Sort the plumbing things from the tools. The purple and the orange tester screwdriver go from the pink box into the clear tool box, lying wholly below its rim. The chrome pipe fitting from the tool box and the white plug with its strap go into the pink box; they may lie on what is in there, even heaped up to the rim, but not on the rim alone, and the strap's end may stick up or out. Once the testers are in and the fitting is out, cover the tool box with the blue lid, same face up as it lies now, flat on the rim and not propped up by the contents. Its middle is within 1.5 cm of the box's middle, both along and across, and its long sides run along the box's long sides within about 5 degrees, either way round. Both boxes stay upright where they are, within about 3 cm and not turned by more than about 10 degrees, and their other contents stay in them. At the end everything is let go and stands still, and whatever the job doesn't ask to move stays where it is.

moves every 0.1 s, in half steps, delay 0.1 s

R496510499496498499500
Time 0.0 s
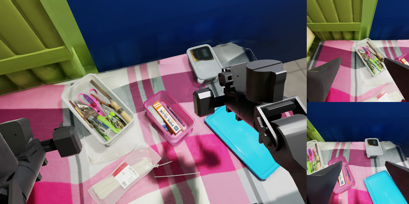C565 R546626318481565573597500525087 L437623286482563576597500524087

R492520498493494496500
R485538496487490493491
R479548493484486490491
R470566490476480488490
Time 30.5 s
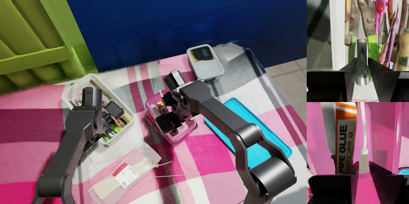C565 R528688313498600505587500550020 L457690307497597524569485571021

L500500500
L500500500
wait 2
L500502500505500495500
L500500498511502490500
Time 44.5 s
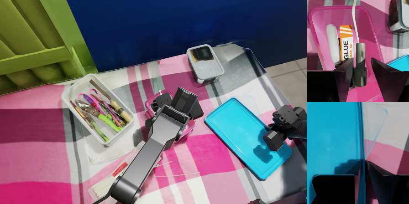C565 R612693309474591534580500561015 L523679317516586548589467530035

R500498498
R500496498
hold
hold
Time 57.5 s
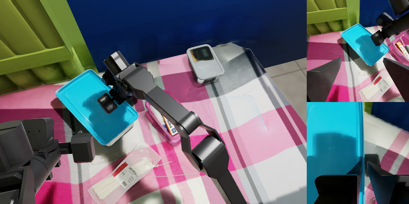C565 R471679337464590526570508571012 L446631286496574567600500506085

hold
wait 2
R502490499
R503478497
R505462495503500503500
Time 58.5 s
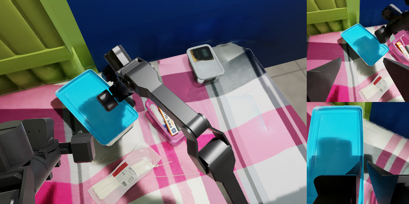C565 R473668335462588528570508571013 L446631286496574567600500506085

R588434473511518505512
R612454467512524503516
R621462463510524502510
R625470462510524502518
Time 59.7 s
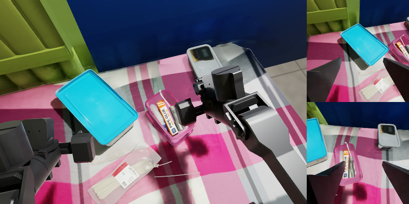C565 R538643316478577559594501534078 L446631286496574567600500506085

R552484482504510499500
R536488487504508501506
R527492491504506501500
R514494495
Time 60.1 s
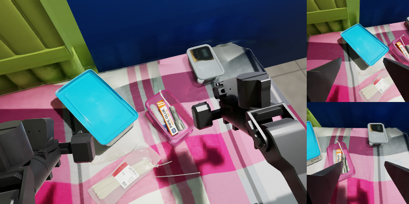C565 R548641313482576563596500528085 L446631286496574567600500506085

R504496499
hold
hold
hold
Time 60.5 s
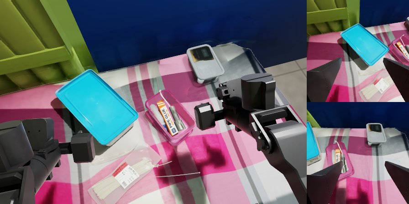C565 R549640312482575563596500527086 L446631286496574567600500506085

hold
hold
hold
hold
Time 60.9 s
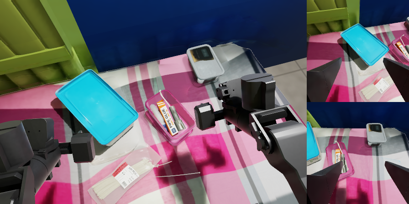C565 R549640312482575563596500527086 L446631286496574567600500506085

hold
hold
hold
hold
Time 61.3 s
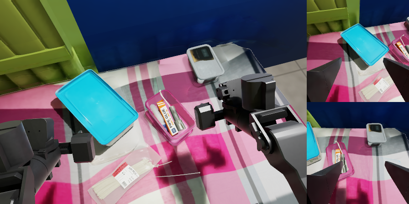C565 R549640312482575563596500527086 L446631286496574567600500506085

hold
hold
hold
hold
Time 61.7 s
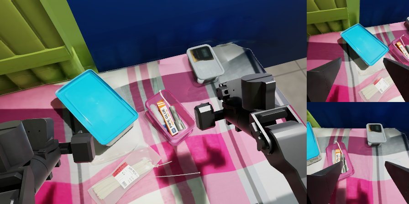C565 R549640312482575563596500527086 L446631286496574567600500506085

done
